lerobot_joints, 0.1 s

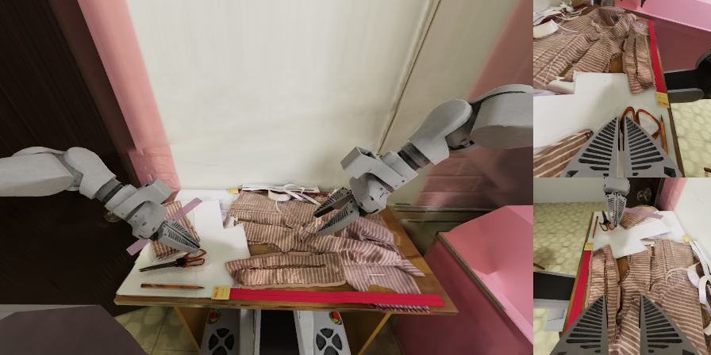R joints 28 -81 -126 -125 49 -24 47, 157 -112 131, 3 62 -79, 100 -5 -1, 54. L joints 19 82 89 -96 -44 7 -69, 145 231 42, -10 -68 -72, -97 -10 23, 6. Base. Camera -231 26 549, 82 1 -58, 0 -100 0
{"right_j1.pos": 27.8, "right_j2.pos": -80.6, "right_j3.pos": -126.0, "right_j4.pos": -124.5, "right_j5.pos": 48.6, "right_j6.pos": -24.4, "right_j7.pos": 47.4, "right_grip.pos": 45, "left_j1.pos": 18.8, "left_j2.pos": 82.2, "left_j3.pos": 89.1, "left_j4.pos": -96.1, "left_j5.pos": -43.6, "left_j6.pos": 7.0, "left_j7.pos": -69.2, "left_grip.pos": 5, "forward.pos": 0.0, "left.pos": 0.0, "turn_left.pos": 0.0}

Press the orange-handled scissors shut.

{"right_j1.pos": 27.7, "right_j2.pos": -80.5, "right_j3.pos": -125.8, "right_j4.pos": -124.5, "right_j5.pos": 48.7, "right_j6.pos": -24.3, "right_j7.pos": 47.4, "right_grip.pos": 45, "left_j1.pos": 19.5, "left_j2.pos": 81.5, "left_j3.pos": 89.4, "left_j4.pos": -95.0, "left_j5.pos": -43.5, "left_j6.pos": 6.0, "left_j7.pos": -68.8, "left_grip.pos": 0, "forward.pos": 0.0, "left.pos": -0.3, "turn_left.pos": 0.0}
